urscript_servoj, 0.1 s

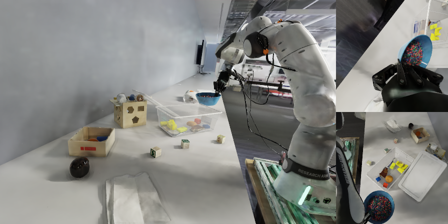R joints -41 35 -39 -80 39 94 -36, 311 -587 161, 23 26 -94, 70 62 35, 4. Camera 357 616 358, 23 -93 -29, -96 -27 8
servoj([-0.7154, 0.6122, -0.6730, -1.3928, 0.6725, 1.6426, -0.6206])
rq_move(245)

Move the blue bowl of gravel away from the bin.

servoj([-0.8283, 0.7314, -0.6062, -1.2639, 0.7667, 1.6085, -0.7018])
rq_move(255)
